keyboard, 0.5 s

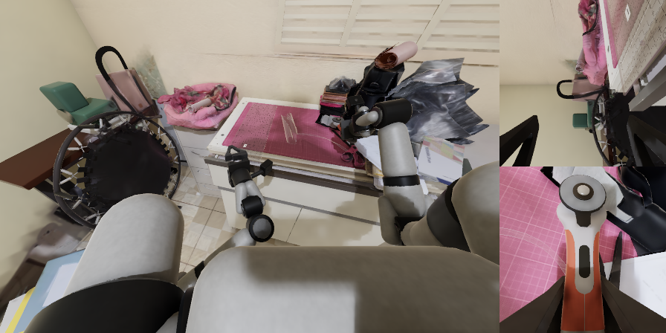R 380 356 528, 16 69 70, 98 -20 -2, 29. L -62 367 402, -34 1 94, 0 100 -1, 77. Base. Camera 429, 0 72 70, 100 1 0

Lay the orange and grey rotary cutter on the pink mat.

R> a59 f1 w16 i3 e4 x29
